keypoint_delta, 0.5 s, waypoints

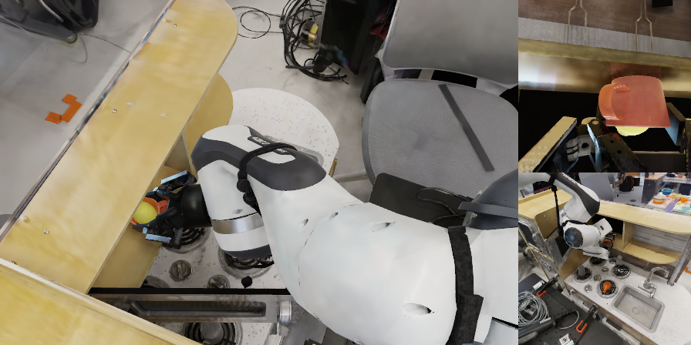R -209 768 357, -86 50 12, -13 1 -99, 57. Camera 1044, 0 87 50, 100 0 0

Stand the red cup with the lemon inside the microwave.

R486502506492497462502495540
